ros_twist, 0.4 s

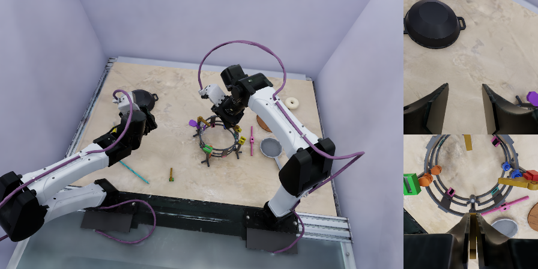R 295 -104 191, 14 30 -94, 89 -45 -1, 8. L 306 210 160, 90 13 -41, 26 -92 28, 46. Camera -118 -37 864, 47 3 -88, 10 -99 2

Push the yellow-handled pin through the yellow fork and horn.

right_twist: {linear: {x: -0.002, y: 0.004, z: 0.002}, angular: {x: 0.02, y: 0.01, z: -0.02}}
right_gripper: {position: 0.000}
left_twist: {linear: {x: -0.003, y: 0.226, z: -0.118}, angular: {x: 0.30, y: 0.13, z: 0.12}}
left_gripper: {position: 0.046}
